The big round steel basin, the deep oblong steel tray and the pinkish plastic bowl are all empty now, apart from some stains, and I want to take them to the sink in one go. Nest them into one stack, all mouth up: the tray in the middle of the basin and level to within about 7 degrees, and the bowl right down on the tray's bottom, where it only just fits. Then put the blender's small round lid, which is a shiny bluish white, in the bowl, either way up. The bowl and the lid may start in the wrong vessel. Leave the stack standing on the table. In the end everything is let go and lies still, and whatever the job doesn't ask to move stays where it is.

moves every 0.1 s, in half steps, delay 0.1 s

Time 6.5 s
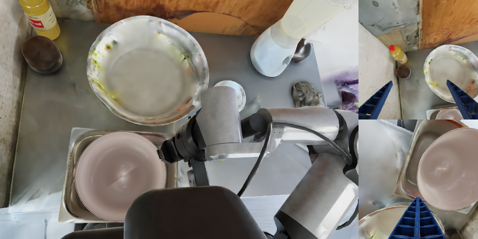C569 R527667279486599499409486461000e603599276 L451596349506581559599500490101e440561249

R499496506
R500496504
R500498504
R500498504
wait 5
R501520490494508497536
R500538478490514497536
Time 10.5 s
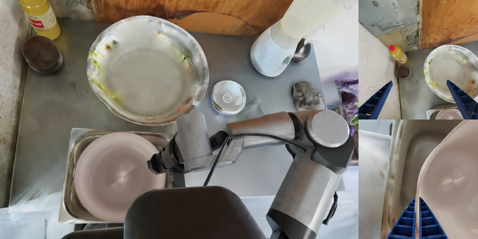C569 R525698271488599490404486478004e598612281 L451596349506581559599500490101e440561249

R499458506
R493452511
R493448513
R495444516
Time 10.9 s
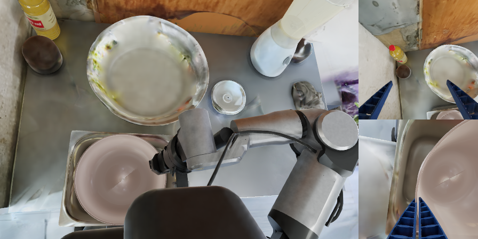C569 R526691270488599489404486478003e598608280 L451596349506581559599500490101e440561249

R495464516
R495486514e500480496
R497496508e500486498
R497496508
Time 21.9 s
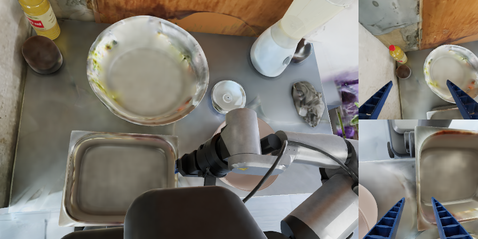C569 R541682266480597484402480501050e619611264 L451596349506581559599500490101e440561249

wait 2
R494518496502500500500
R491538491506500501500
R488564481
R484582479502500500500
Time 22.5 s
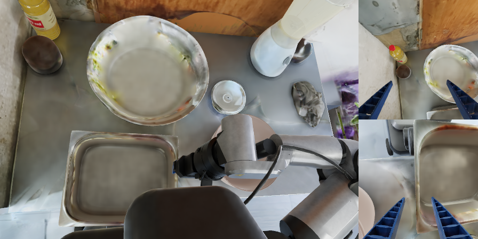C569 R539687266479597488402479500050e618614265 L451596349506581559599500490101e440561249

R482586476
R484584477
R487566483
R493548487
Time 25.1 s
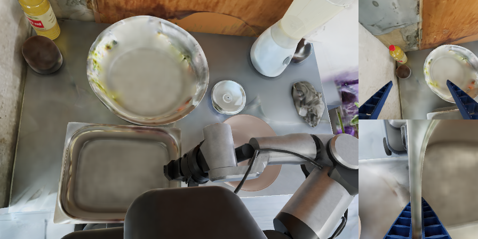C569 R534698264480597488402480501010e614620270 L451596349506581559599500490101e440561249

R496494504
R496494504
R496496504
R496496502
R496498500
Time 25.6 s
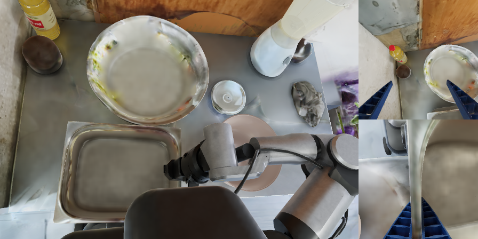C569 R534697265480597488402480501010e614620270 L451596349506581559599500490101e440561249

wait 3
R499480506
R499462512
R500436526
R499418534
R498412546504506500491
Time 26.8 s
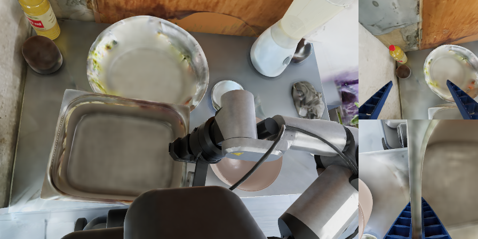C569 R534673277478597490403479510010e613606270 L451596349506581559599500490101e440561249

R512494589500542498491
R510500589500540498491
R508500589500540500491
R506498589500540500491
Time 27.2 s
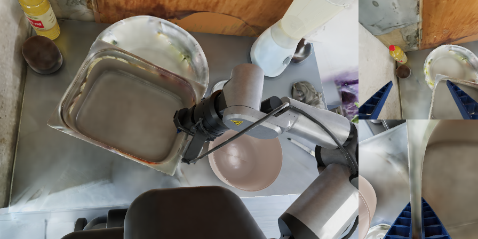C569 R536672296477597497410479538010e612604271 L451596349506581559599500490101e440561249

R504498593500542498491e474488518
R502498595500540498491e468486521
R502498597502540498491
R499520584502536500491
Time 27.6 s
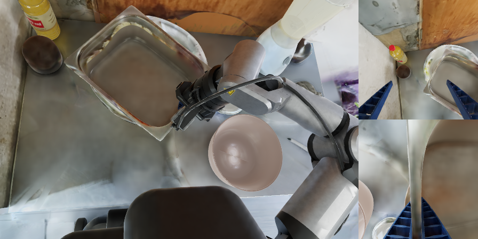C569 R536672314478597503425481563010e606604275 L451596349506581559599500490101e440561249

R498544572502528500491
R503570540500516500491
R504586518500508500491
R506584504
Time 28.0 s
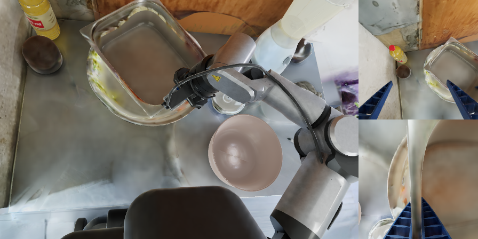C569 R536683326478597509436479574010e601608278 L451596349506581559599500490101e440561249

R506576501
R504556502
R504540500
R504528504
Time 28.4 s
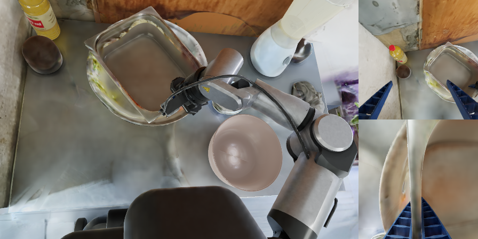C569 R536696326478597508437479575010e601615279 L451596349506581559599500490101e440561249

R506524504
R504514504
R504504504
R504500504500502498521
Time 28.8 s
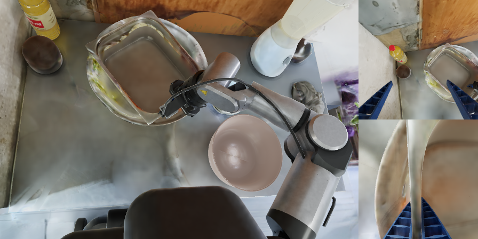C569 R536700326478597508437480575010e600617279 L451596349506581559599500490101e440561249

R504500504500502498521
R506502503500502498514
R510506499
R508506497
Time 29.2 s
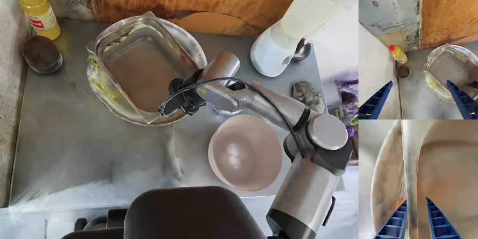C569 R535699327478597509437478575029e600617280 L451596349506581559599500490101e440561249

R508506497
R506504499
hold
hold
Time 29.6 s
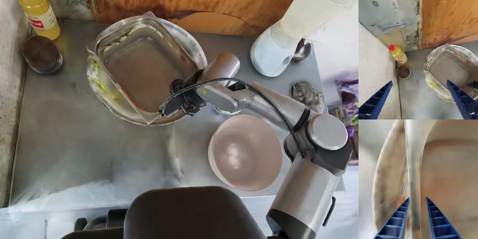C569 R536700327479597509437479575029e601616279 L451596349506581559599500490101e440561249

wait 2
R504478498
R510456495
R510418495
R517394493
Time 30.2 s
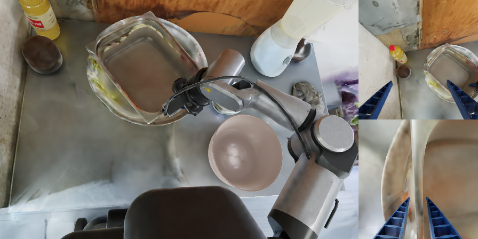C569 R539692325480598508438481576029e603612277 L451596349506581559599500490101e440561249

R535384491500506502515
R552386484498516502515
R580424477494536503508
R603460471492552505500
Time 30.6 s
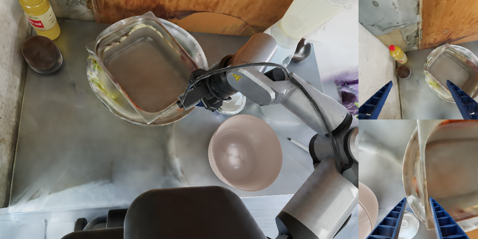C569 R548673322479598508446482583044e610604272 L451596349506581559599500490101e440561249

R618488464488558505500
R616496462487558507500
R616500462487560509500
R618502462487560509500
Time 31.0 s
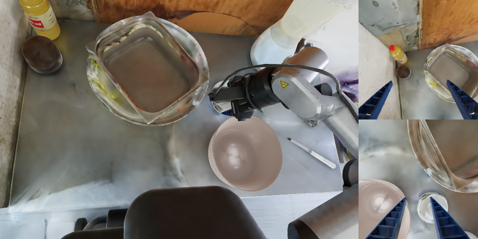C569 R572670315478597508487489599044e623599256 L451596349506581559599500490101e440561249

R618502462487560509500
R618500462489562509500
R618500464489562509500
R618502464489562511500
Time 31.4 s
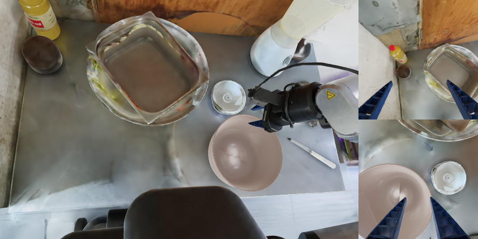C569 R596670308475596510532498595044e630595239 L451596349506581559599500490101e440561249

R620502464489562511500
R622500462489562511500
R607510467491558511500
R597520472493552509500
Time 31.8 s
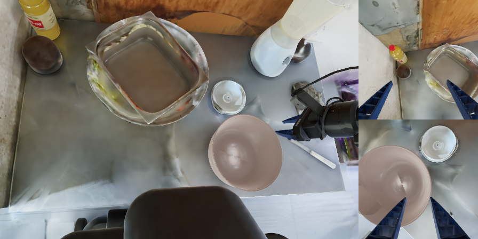C569 R623670299472595515573511567044e632592227 L451596349506581559599500490101e440561249

R551532486496532506500e496490498
R514542499498512502500e497494510
R496530498
R494512497
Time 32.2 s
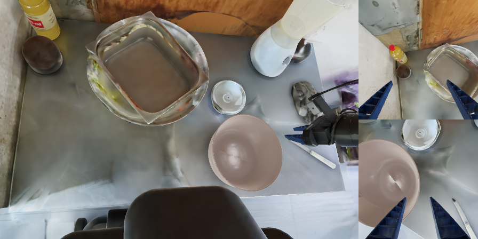C569 R630676298473595518582513556044e631591226 L451596349506581559599500490101e440561249

R496500504
R496500504
R496500504
R496500504
R496500504
hold
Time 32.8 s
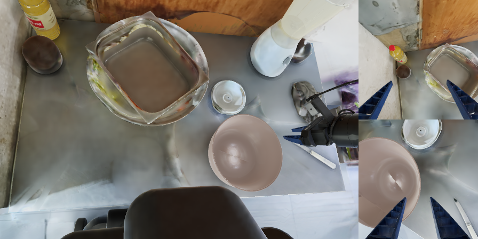C569 R630677298472594517582514556044e632591226 L451596349506581559599500490101e440561249

hold
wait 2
R494520503
R489540507
R481564506
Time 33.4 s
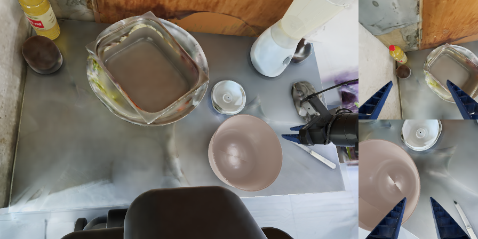C569 R629679299472594518582513556044e632592227 L451596349506581559599500490101e440561249

R479576510
R482564504
R488548501
R492536501
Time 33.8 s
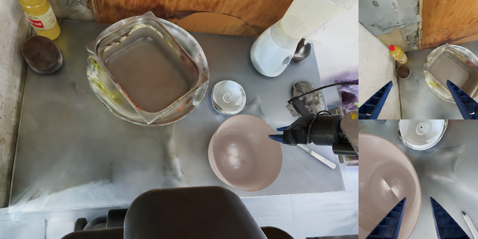C569 R625692302472594518582514556044e632596232 L451596349506581559599500490101e440561249

R492532501
R498518500500500500460
R500506498500500500460
R502502498500500500471
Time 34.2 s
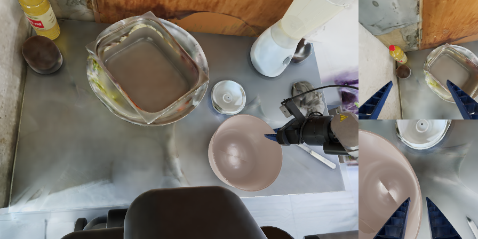C569 R623697302472594518581514556019e632598234 L451596349506581559599500490101e440561249

R502500498500500500491
R504500498
R504500498
R504500498
R504500498
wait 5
R500482500
R500464500
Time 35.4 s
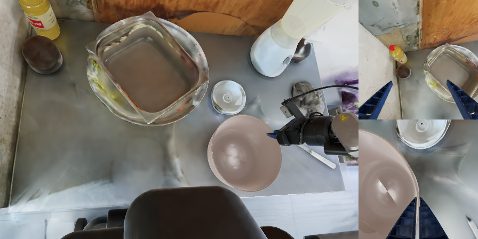C569 R624696302472594518582514556004e632598233 L451596349506581559599500490101e440561249

R496432506
R492412505
R493396507
R491390507
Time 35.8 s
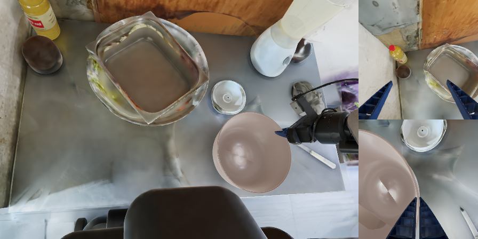C569 R624680301472595516582515556004e632593229 L451596349506581559599500490101e440561249

R493388511
R493390511
R482412519
R472432526
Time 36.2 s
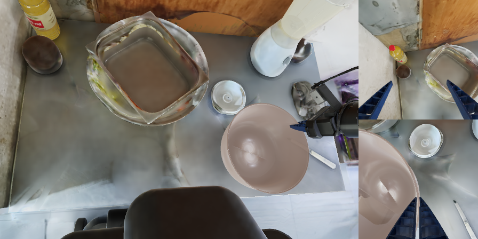C569 R624662302472595517582514556004e631591227 L451596349506581559599500490101e440561249

R476464518
R489486509
R496496502
R494496501
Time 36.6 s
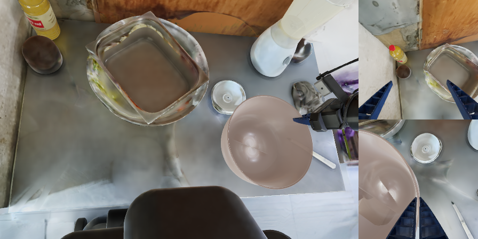C569 R621656304472594518582514556004e631591228 L451596349506581559599500490101e440561249

R494496501
R494496501
R494498501
R496500502
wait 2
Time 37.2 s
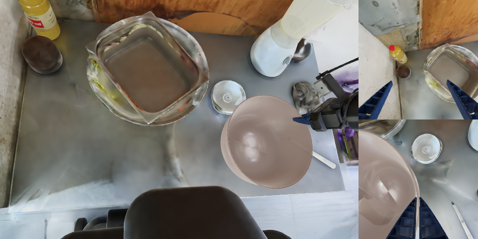C569 R621656304472594518582514556004e631591229 L451596349506581559599500490101e440561249

hold
R487484509
R474468518
R448472542500508500496
R429482556500514500496
R410492563502512500496
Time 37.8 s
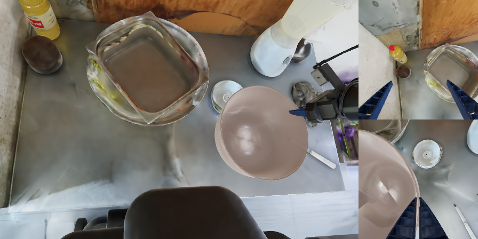C569 R613651310473595518585515551004e630593234 L451596349506581559599500490101e440561249

R408496564502514498496
R404498566502514498496
R404496566500514500496
R402496564500514500496
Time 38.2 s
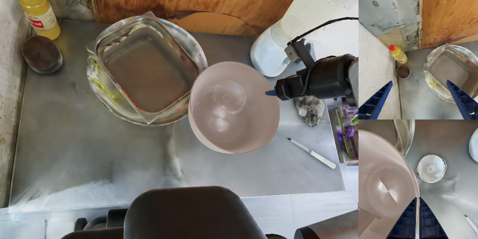C569 R592651324477595521591514539004e625598250 L451596349506581559599500490101e440561249

R404496566502514500496
R404498566502514500496
R406498564500516500496
R406498564500516500496
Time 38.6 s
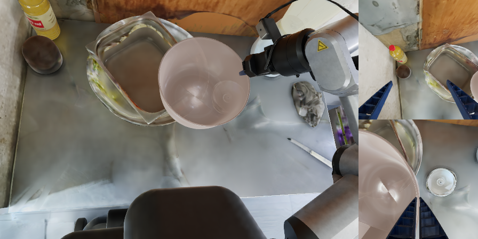C569 R575651336479595524595514528004e616600265 L451596349506581559599500490101e440561249

R404498566500516498496
R404498564500516498496
R402496564500516500496e395478551
R411502561500516500496e392478541
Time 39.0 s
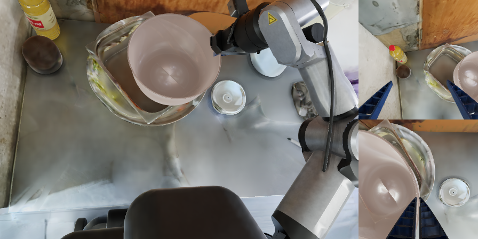C569 R552651351483595525598514515004e596600279 L451596349506581559599500490101e440561249

R421504559502516498496
R451522538502510498496
R479536516
R501528506
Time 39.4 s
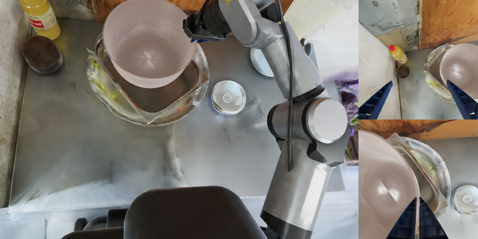C569 R541654359485595528599513508004e581598285 L451596349506581559599500490101e440561249

R502512502
Re496492498
hold
R506498504
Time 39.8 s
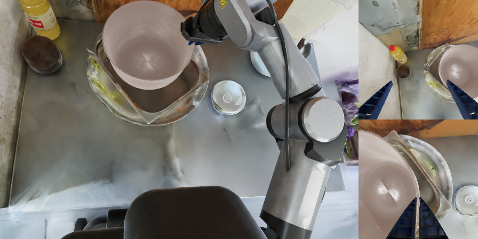C569 R541656359485595527599513508004e581599285 L451596349506581559599500490101e440561249

R506498504
hold
hold
hold
